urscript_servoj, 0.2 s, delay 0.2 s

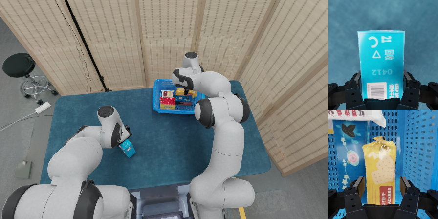R joints -7 43 13 -88 -11 129 -120, 706 -216 83, 0 0 -100, 99 -11 0, 52. L joints -3 -23 -5 -167 -4 144 92, 333 208 150, 1 0 -100, -62 78 -1, 50. Camera -94 -15 1181, 51 -3 -86, -7 -100 0
servoj([-0.1303, 0.7463, 0.2192, -1.5358, -0.1868, 2.2587, -2.0935]) # right
rq_move(99) # right
servoj([-0.0444, -0.4009, -0.0878, -2.9138, -0.0626, 2.5214, 1.6102]) # left
rq_move(104) # left

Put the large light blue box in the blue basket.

servoj([-0.1680, 0.5679, 0.2376, -1.5946, -0.1480, 2.1414, -2.1024]) # right
rq_move(100) # right
servoj([-0.0768, -0.5290, -0.1365, -2.7719, -0.0918, 2.2434, 1.4653]) # left
rq_move(223) # left
